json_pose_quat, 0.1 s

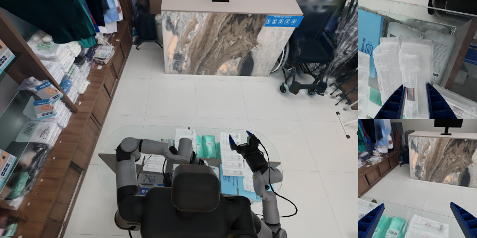R 437 -315 235, 93 26 -24, 27 -96 1, 102. L 251 -89 89, -9 -33 -94, -25 92 -30, 28. Camera -83 31 1227, 53 0 -85, 3 -100 1
{"right": {"position": [0.437, -0.315, 0.235], "rotation": [0.081, -0.781, -0.109, -0.609], "gripper": 0.102}, "left": {"position": [0.251, -0.089, 0.089], "rotation": [0.067, 0.117, -0.978, 0.162], "gripper": 0.028}}

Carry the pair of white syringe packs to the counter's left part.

{"left": {"position": [0.251, -0.062, 0.088], "rotation": [0.065, 0.128, -0.976, 0.163], "gripper": 0.017}}
